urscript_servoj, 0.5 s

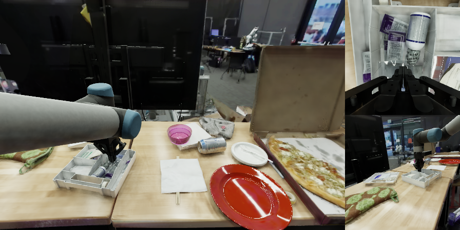R joints -178 -92 121 -118 -90 -190, 422 153 40, 0 0 -100, -22 98 0, 1. Camera 15 -242 518, 83 29 -47, 34 -94 3
servoj([-3.0994, -1.6092, 2.1049, -2.0652, -1.5675, -3.3204])
rq_move(251)

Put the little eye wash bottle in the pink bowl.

servoj([-3.1664, -1.6594, 2.1170, -2.0003, -1.4519, -3.3710])
rq_move(177)
